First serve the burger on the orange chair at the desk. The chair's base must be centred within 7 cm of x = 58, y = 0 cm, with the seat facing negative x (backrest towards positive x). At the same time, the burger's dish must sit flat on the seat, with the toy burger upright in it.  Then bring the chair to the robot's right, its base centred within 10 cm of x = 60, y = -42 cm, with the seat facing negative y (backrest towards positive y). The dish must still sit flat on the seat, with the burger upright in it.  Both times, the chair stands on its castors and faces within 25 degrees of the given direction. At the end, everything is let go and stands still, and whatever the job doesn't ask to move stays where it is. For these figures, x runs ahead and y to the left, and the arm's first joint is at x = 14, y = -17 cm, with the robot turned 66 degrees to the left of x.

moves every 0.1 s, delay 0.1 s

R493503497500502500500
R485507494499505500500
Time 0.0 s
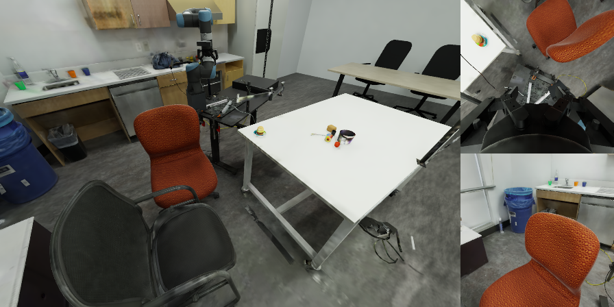C540 R459582598500600506401499515085

R470514487498510499500
R457520482498514499500
R440528476497520498500
R427534471496525497500
R417541468496528497500
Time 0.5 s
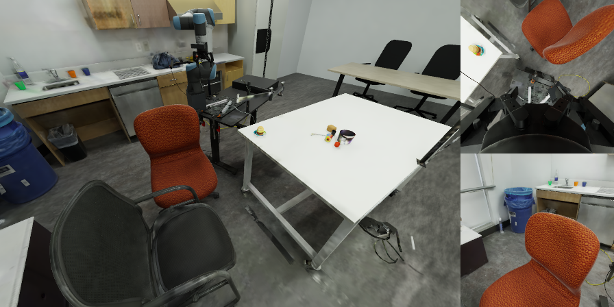C540 R447587592502600503404501529085

R411545467495530497500
R408550469495531497500
R407554472495531497500
R407559477495531496500
R408562481495531496500
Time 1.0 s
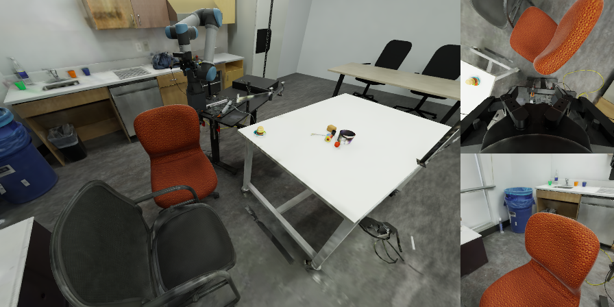C540 R420601582505600496418506557085

R410566486496530496500
R411569490496530496500
R413571493496529496500
R415573496496529496500
R423568497496526496500
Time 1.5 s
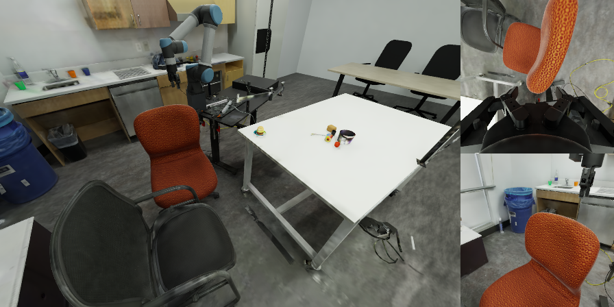C540 R393621577507599489440512579085

R430563499496524496500
R444552500497520497500
R455542500498516498500
R471529501499511498500
R483519501499507499500
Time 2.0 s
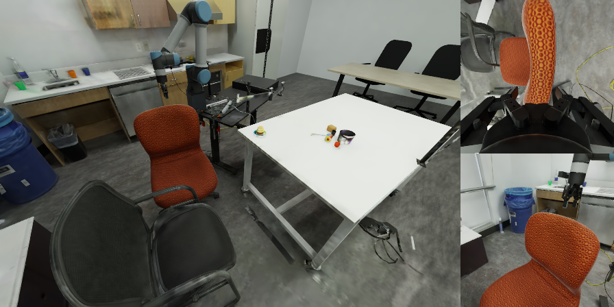C540 R374636576506599484459517589085

R492511502500504499500
R497506502
R500504502
R501503502
R501502502
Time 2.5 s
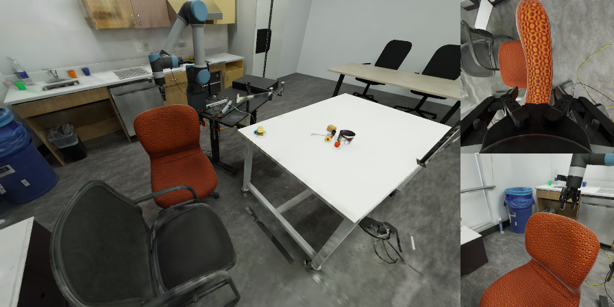C540 R372639576506598484462517591085

R501502501
hold
hold
hold
hold
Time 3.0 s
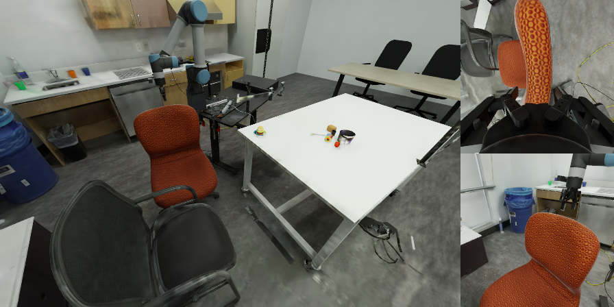C540 R372639576507599484462517591085

hold
R499504499
R498509499
R495519498
R494527497
R494535496
R495541495
R497541494
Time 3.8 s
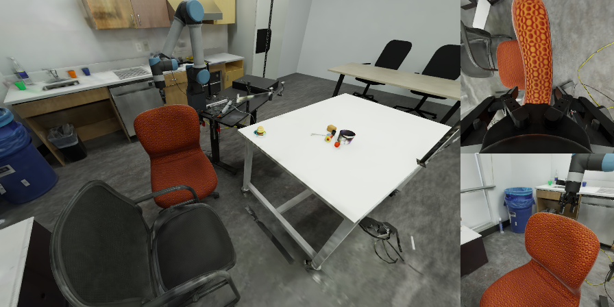C540 R370647575507599484462517591085

R499540494
R501533495
R502527496
R502518497
R502511498
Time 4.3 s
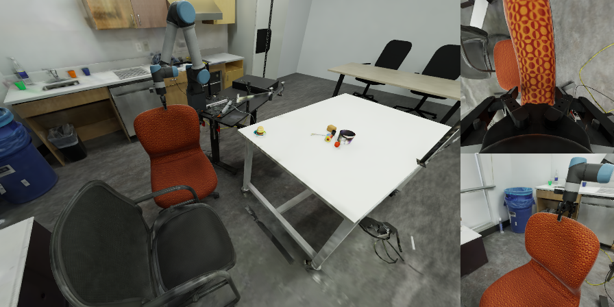C540 R370657574507599484462517591085

R501506499
R501503499
R501502500
hold
hold
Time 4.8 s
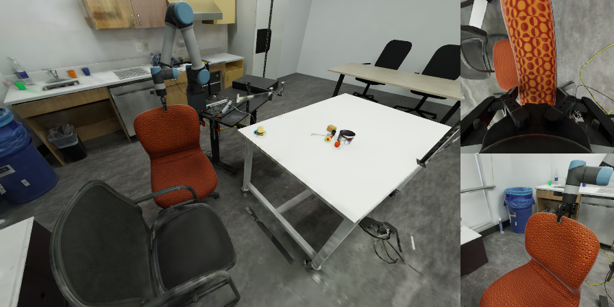C540 R370658574506599484462517591085

R497500500500497500500
R493500501500496500500
R485499502500493500500
R478499504500490500500
R467499504500486500500
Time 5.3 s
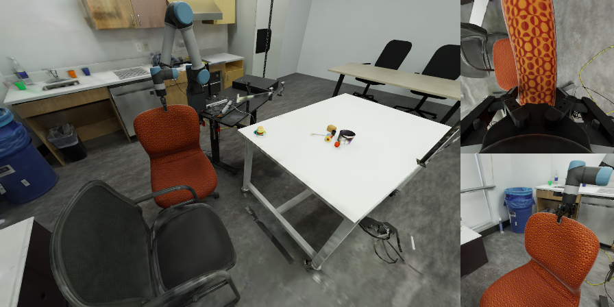C540 R369659574507598484458517589085

R459499505500483500500
R448499503500479500500
R441499501500476500500
R434499496500473500500
R431499491500471500500
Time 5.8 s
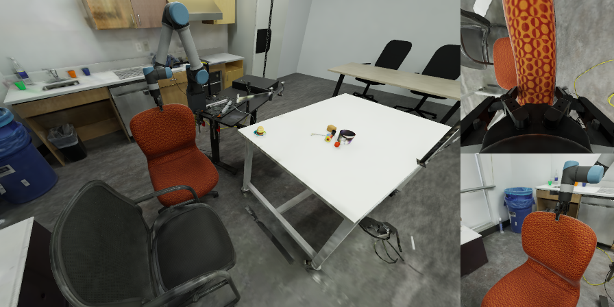C540 R356659574511598486441518578085

R430499485500469500500
R431499480501468501500
R434499473501468501500
R437499468501468501500
R443499462501468501500
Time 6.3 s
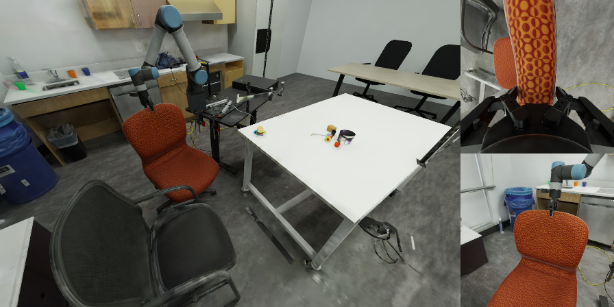C540 R336659567515598490418518555085

R448499458501467500500
R456499453500467500500
R462499449500467500500
R470499445500467500500
R476499443500467501500
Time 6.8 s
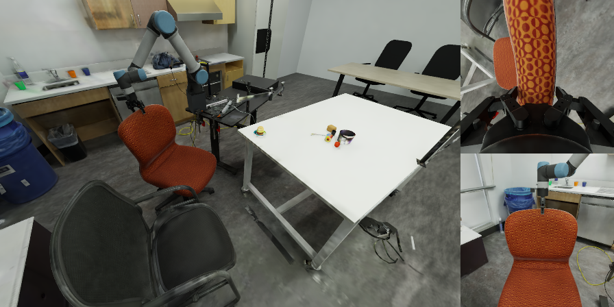C540 R323659553517598495405518524085

R484499441501467501500
R491499440501467501500
R499499440501467501500
R506499440501467500500
R514499442500467500500
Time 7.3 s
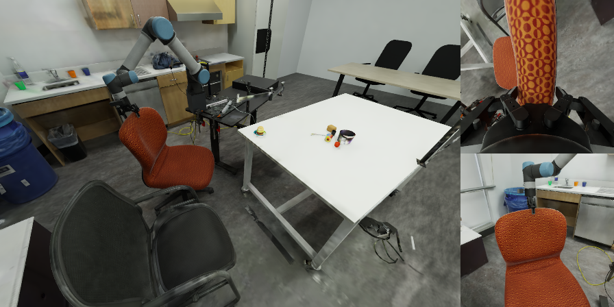C540 R320659535517598502402517490085

R521499443500467500500
R529499446500467500500
R536499448500467500500
R545499453500467500500
R550499456501466500500
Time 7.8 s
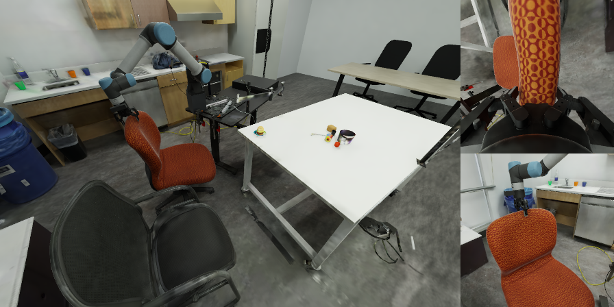C540 R327659520516599506410517461085

R555499463501467500500
R557499468501468500500
R556499476501471500500
R553499481501473500500
R547499487501477500500
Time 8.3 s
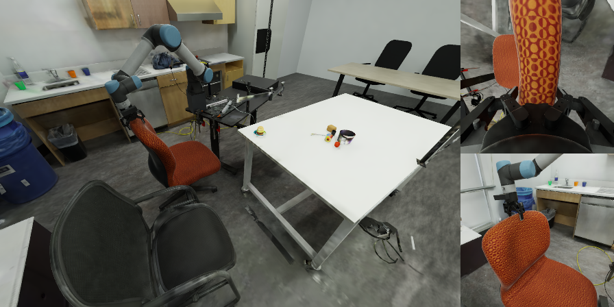C540 R344659507512599512429517431085

R541499492501480500500
R533499496501484499500
R526498498500488499500
R517498500500492500500
R510498501500495500500
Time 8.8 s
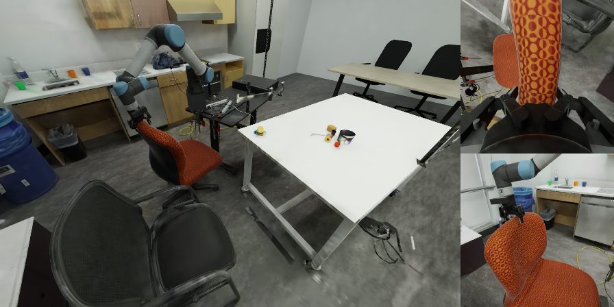C540 R355659505510599514443517420085

R505498502
R502497502
R501497502
R500497502
R500497502
R500497502
R500497502
R500497502
R500497502
R500497501
R500497501
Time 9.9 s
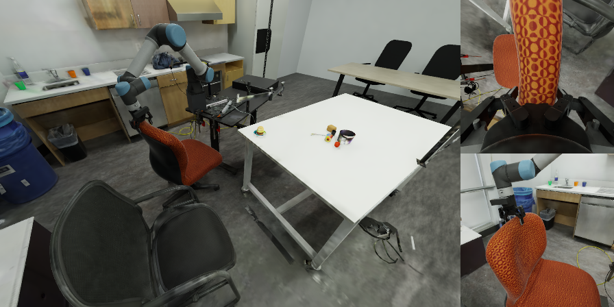C540 R357659505510598514445517419085

R499498500
R499498500
hold
hold
hold
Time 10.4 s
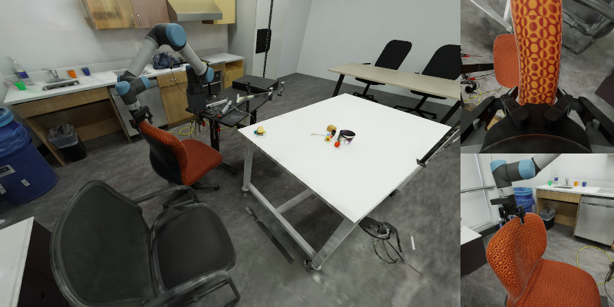C540 R357658505510598514445517418085

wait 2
R499492498
R498483497
R498464495
R498448494500501499500
R520444505502506497500
R541445517504511494500
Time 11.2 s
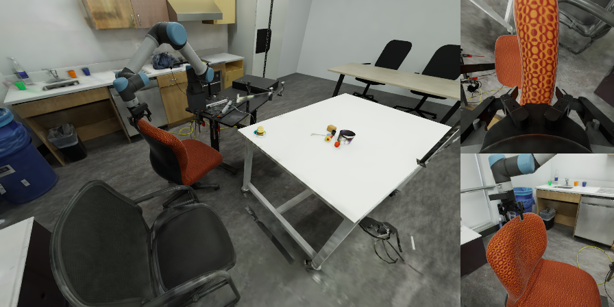C540 R356650505510598515445518419085

R565458531506516492500
R583471542507520490500
R594483549508522489500
R599490552509523488500
R602494554509523488500
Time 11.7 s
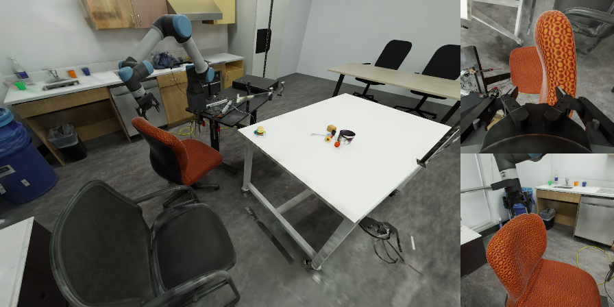C540 R378639516522596518433529432085

R603495555509523488500
R605497554509524488500
R605499553508524488500
R606502550508524487500
R607505547507524487500
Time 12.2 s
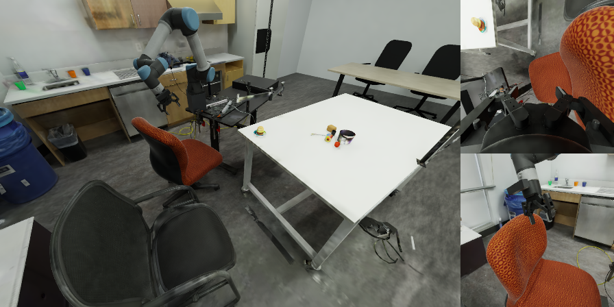C540 R409638532539590519423543453085

R608509543507525487500
R609512540506525487500
R610516536505526488500
R611519533505526488500
R611524528504526488500
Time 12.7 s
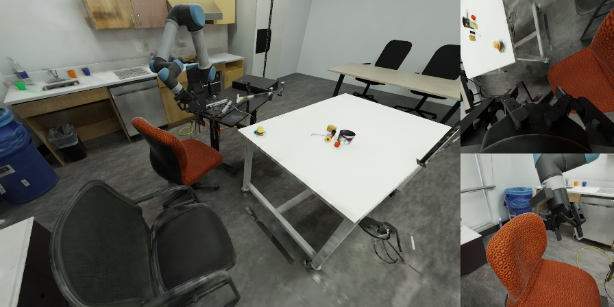C540 R439641543553584513420555474085

R611527525503526488500
R610531520502526488500
R610535516501526488500
R609538513501526488500
R609540511500526488500
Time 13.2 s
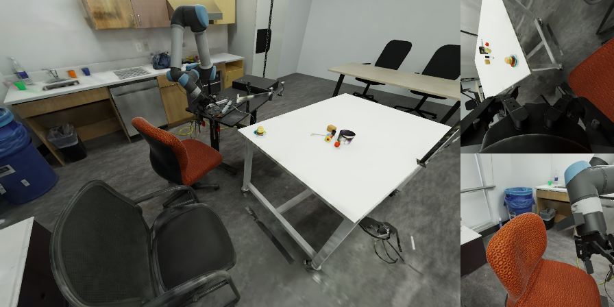C540 R475651549565576496424565499085

R608541510500526488500
R608542509500526488500
R600540509500524489500
R593538509500523490500
R576531508500518491500
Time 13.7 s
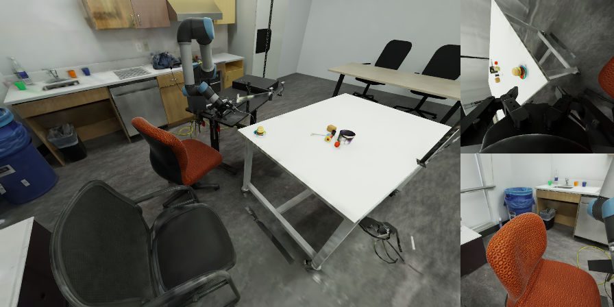C540 R506663551569569478434573518085

R561526506500515493500
R541518505500510495500
R525512503500506497500
R514508502500503498500
R507505501
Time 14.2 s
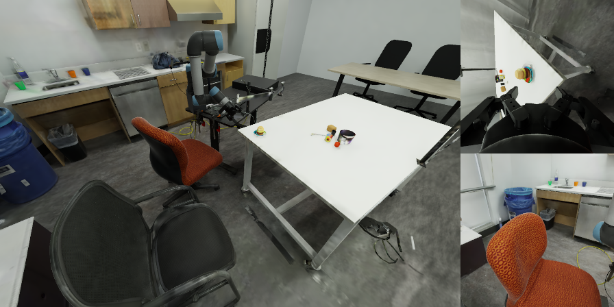C540 R520668552570565469441576526085

R504504501
R502503500
R501502500
hold
hold
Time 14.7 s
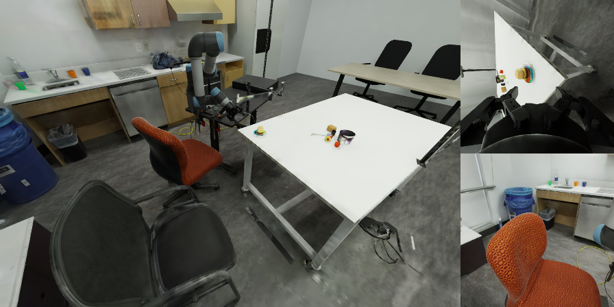C540 R521669552570564469441577526085

hold
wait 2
R504503497500500500460
R509506495500500500460
R518511489500500500460
R526516485
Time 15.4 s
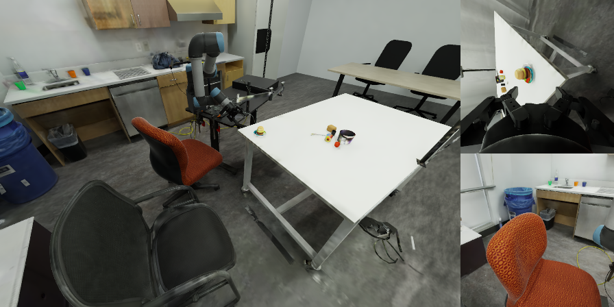C540 R523670551570564469441577526076

R535521480500500500460
R542525476501500500460
R542526476501500500464
R541525477501500500468
R533521482500501500473
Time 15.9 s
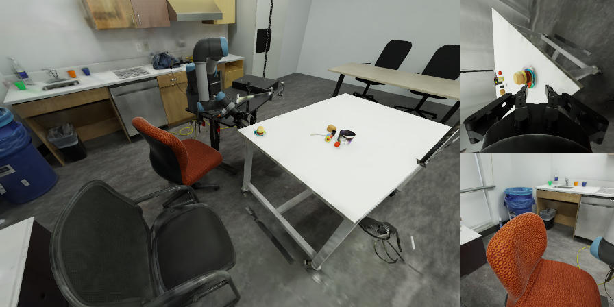C540 R532676545570564469441577526034

R527517485500501500484
R518511490
R511507494
R506504497
R503502499
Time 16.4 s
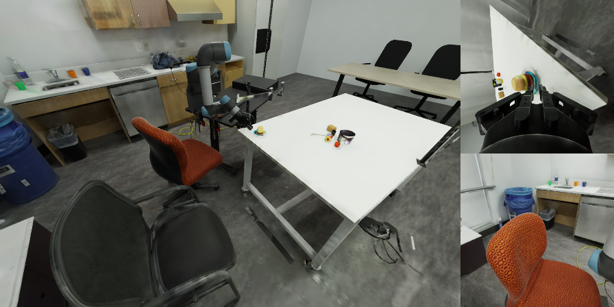C540 R540680541570564468442577526013

R501502500
hold
hold
hold
hold
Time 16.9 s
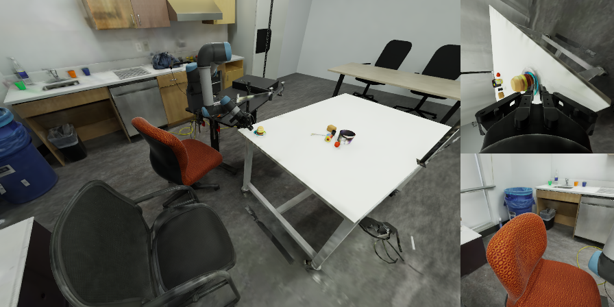C540 R540681541570564468442577527013

hold
R502501500
R503502499
R506504499
R508506498
R511507497
R512508497
R512507496
R512505496
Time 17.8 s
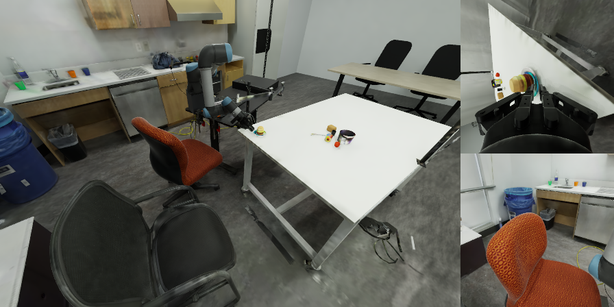C540 R543683540570564468442577527013

R510504496
R509502496
R507502497
R504501498
R503502499
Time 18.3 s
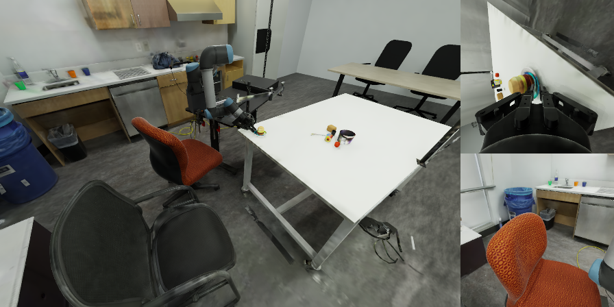C540 R546684539570564468442577527013

R501502499
hold
hold
hold
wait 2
R500500500500500500487
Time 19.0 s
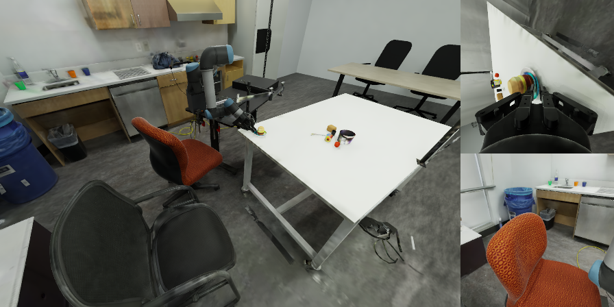C540 R546684539570564468442577527013

R500500500500500500487
R500500500500500500487
hold
R500500500500500500494
R500500500500500500495
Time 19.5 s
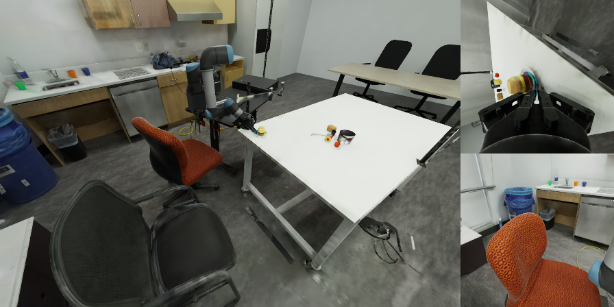C540 R546684539570564468442577527005

R500500500500500500495
R500500500500500500495
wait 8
R499495501
R499491501
R497482502
R496474502499500499495
R496471501
R496471501
R496478500
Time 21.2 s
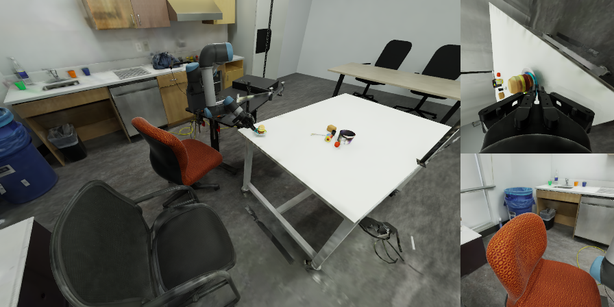C540 R545679540570564468442577527005

R497484499
R498489499
R499493499
R499495499
R499495499
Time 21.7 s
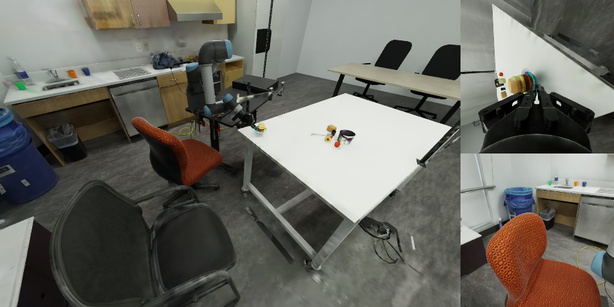C540 R545676540570564468442577526005

R499496499
R499497499
R500498499
hold
hold
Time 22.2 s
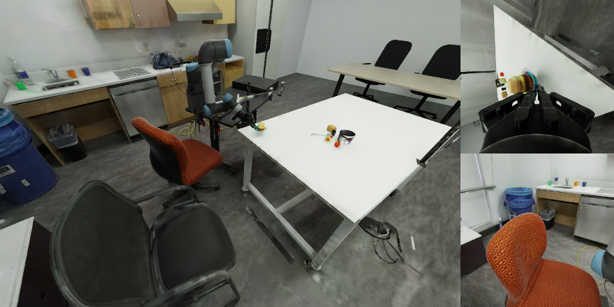C540 R545675540570563468442577526004

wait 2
R494500502
R489500503
R477498507
R466496510
R451494515
R440492518
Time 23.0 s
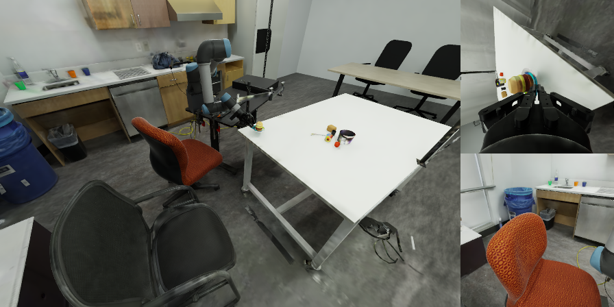C540 R540675541570563468442577526004

R426491522
R415490525
R407493525500501499496
R401495525
R399500522
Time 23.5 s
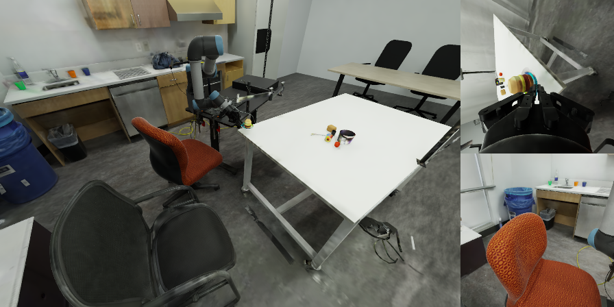C540 R514673548570563468442577526004

R397504519500502500496
R397509516
R396513513
R397518511
R397521509
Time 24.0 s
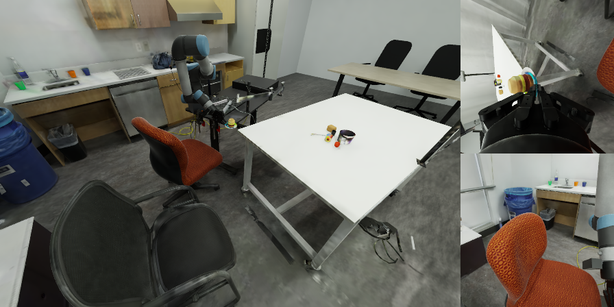C540 R483675552570564467442577527004

R398524507500501500496
R398527506
R399530505500502500496
R400533505
R402539505
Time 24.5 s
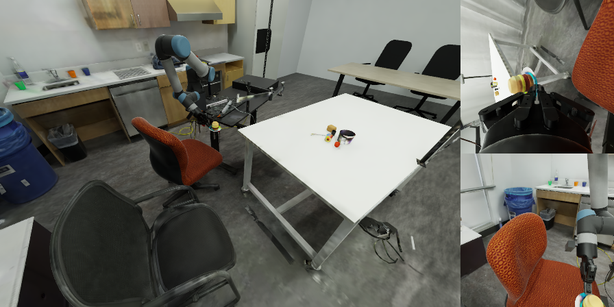C540 R454682554569564466442577528004

R405544506501501500496
R410554508
R414561509501501501496
R423571511
R430579512501501502496
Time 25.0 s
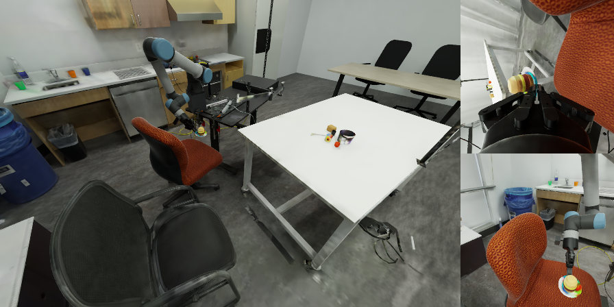C540 R423698555568565465442576529004

R442587514
R452594516502500502496
R461599517
R467602518502500502496
R473599517
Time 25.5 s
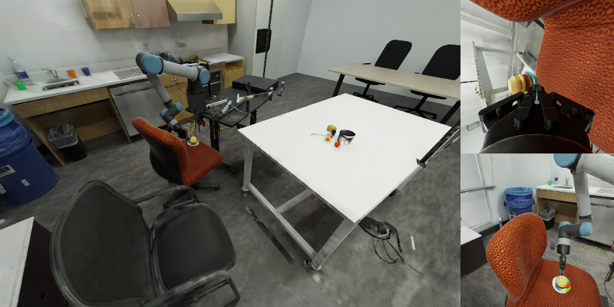C540 R408722558567566466441575530004

R476596517
R482586514501500502496
R487577511
R493563508
R497551505
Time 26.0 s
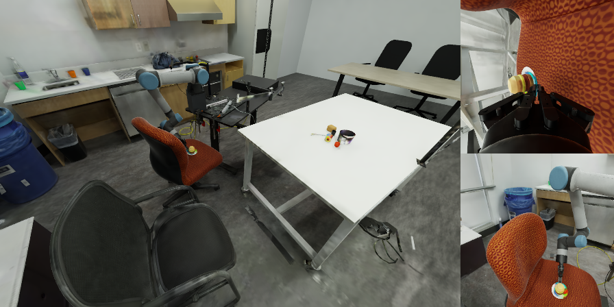C540 R400751562565568466439573531004

R499539504
R500531503
R501523502
R502518502
R502513502
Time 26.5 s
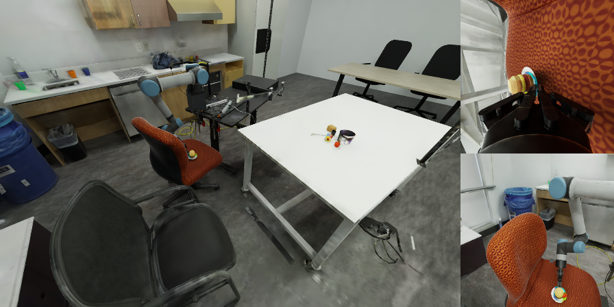C540 R400760563565568466439573531004

R502510502
R502507502
R502505502
R502504502
R502503502
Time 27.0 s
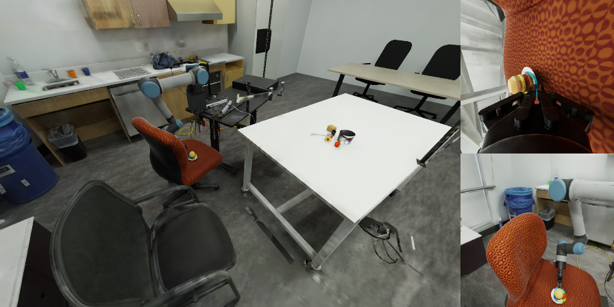C540 R400762563565568466439573531004

R502502502
R502502502
hold
hold
hold
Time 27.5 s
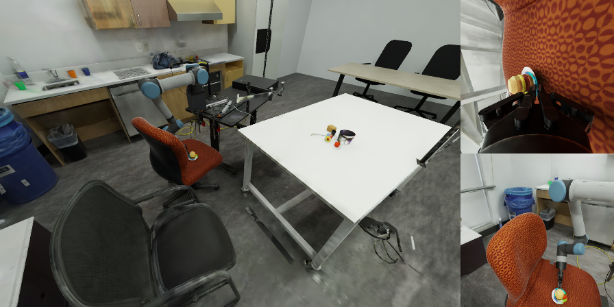C540 R400763563565568467439573531004

hold
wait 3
R499499499500500500514
R499499499500500500510
R499499499500500500510
R499499499500500500510
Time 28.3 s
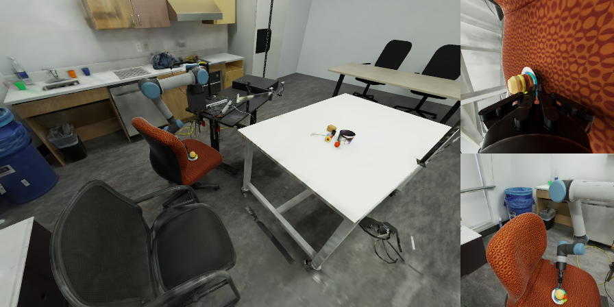C540 R400763563565568467439573531007

R499499499500500500505
hold
hold
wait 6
R498497502
R495494503
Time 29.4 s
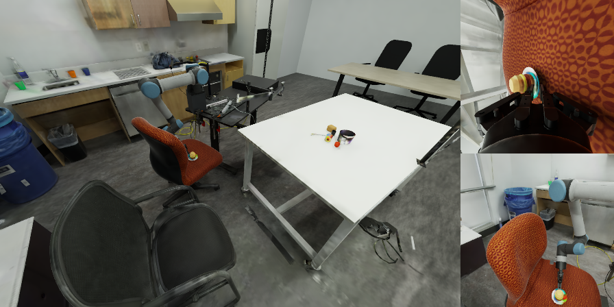C540 R400763563565568467439573531014

R490486506
R485479509
R485467509
R486457509
R489452508
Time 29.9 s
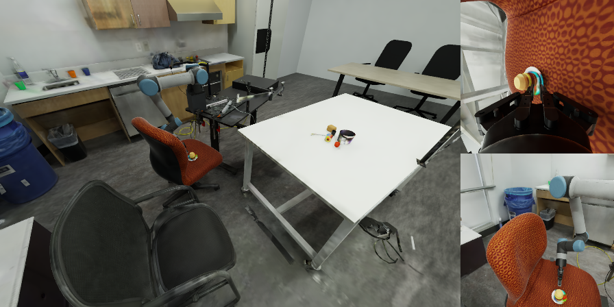C540 R396757565565568467439573531014

R492450507
R494455506
R495461505
R497473504
R498483503
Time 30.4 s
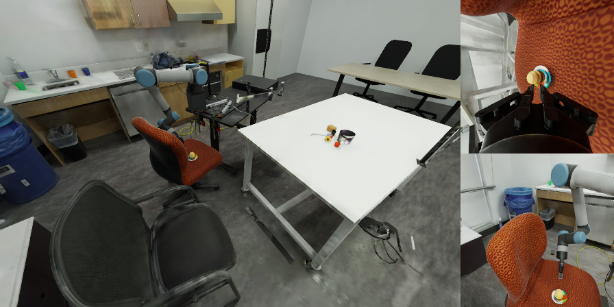C540 R394743566565568467439573531014

R499490502
R500495502
R500498502
R501499502
hold
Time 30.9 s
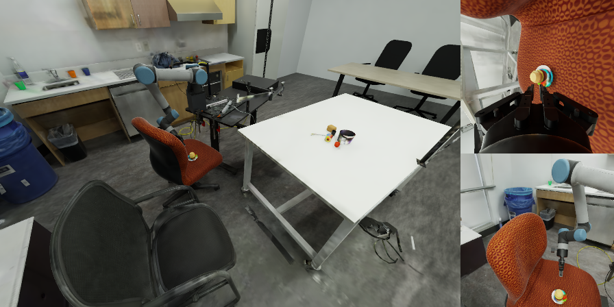C540 R394741567565568467439573531014

hold
hold
hold
hold
R500492499500499501540
R499483499501499501540
